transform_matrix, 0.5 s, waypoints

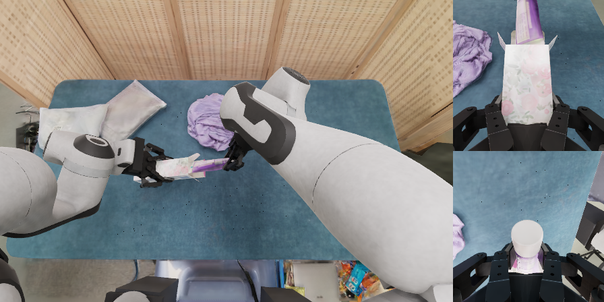R 458 1 166, -35 41 -84, -93 -2 38, 27. L 434 187 111, 8 -70 -71, -99 -11 0, 53. Camera 225 -13 873, 36 3 -93, 8 -100 0
right matrix: -0.135 -0.927 -0.351 0.458 -0.911 -0.023 0.412 0.001 -0.390 0.375 -0.841 0.166; gripper: 0.027
left matrix: 0.081 -0.993 0.081 0.434 -0.703 -0.115 -0.702 0.187 0.707 0.000 -0.707 0.111; gripper: 0.053

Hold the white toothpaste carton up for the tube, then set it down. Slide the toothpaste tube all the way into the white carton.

right matrix: -0.085 -0.957 -0.277 0.450 -0.911 -0.038 0.410 0.048 -0.403 0.287 -0.869 0.150; gripper: 0.000
left matrix: 0.081 -0.993 0.081 0.434 -0.701 -0.114 -0.703 0.187 0.708 0.000 -0.706 0.111; gripper: 0.013
